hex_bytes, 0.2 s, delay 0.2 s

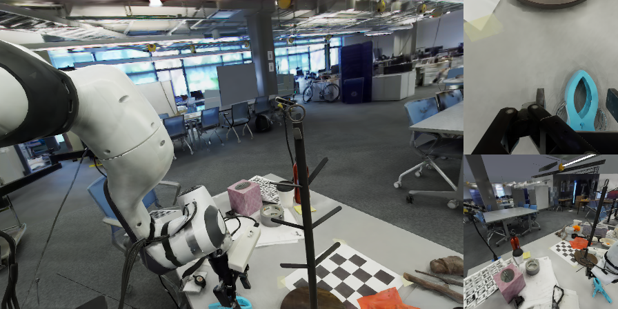R -60 576 482, 25 96 -10, -44 2 -90, 67. Camera 609, -5 31 95, 99 16 0

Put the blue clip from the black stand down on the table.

8078007068057F580500B
